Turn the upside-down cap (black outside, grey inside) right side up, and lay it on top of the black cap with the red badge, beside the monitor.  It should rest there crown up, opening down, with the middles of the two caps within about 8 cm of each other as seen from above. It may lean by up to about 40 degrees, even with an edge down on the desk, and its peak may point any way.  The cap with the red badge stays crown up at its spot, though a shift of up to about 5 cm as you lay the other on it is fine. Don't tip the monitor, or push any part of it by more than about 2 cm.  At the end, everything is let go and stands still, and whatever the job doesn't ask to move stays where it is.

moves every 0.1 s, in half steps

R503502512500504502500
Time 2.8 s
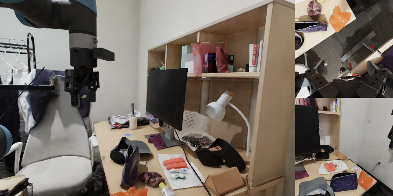C508 R454523367499600502485502401085

R505504523499508504500
R511514557498520509493
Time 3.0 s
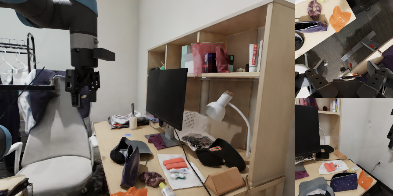C508 R454523367498600502484502401085

R516522587497528513493
R522538624494542518485
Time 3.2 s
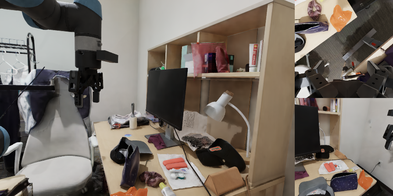C508 R455524372496600501478500402083

R529552653493552522485
R531568673491558525482
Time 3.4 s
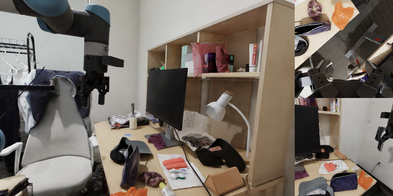C508 R456526378493600501471499404078

R534580683492562527485
R532596685492564527482
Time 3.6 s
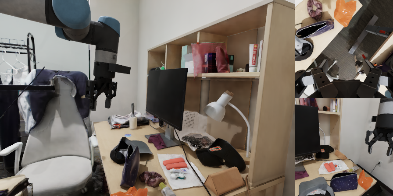C508 R459530389488599501459495409070

R532606684492564527485
R530620678492562527483
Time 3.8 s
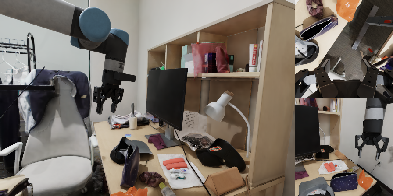C508 R461536400482598501448492415063

R529628672492562527486
R527642662492560527484
